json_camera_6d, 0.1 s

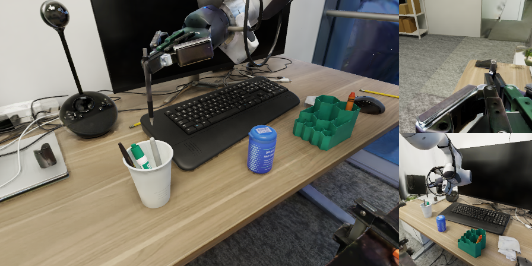R -76 -108 376, -63 60 -50, -75 -32 57, 7. Camera 368, -4 -84 -54
{"arm": {"position": [-0.076, -0.108, 0.376], "rotation": [-0.179, -0.735, -0.654, -0.754, -0.325, 0.571], "gripper": 0.007}}

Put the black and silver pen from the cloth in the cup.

{"arm": {"position": [-0.079, -0.106, 0.382], "rotation": [-0.182, -0.735, -0.653, -0.748, -0.327, 0.577], "gripper": 0.000}}
